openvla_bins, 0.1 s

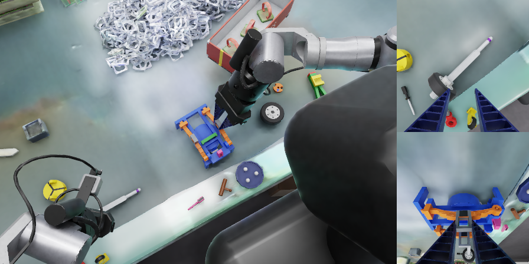R 61 -25 899, -30 50 82, 55 79 -28, 26. L -259 219 792, -1 8 100, 98 20 -1, 43. Camera 918, 0 -35 -94

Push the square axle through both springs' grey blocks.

128 128 128 128 128 128 0 128 128 130 127 130 142 107
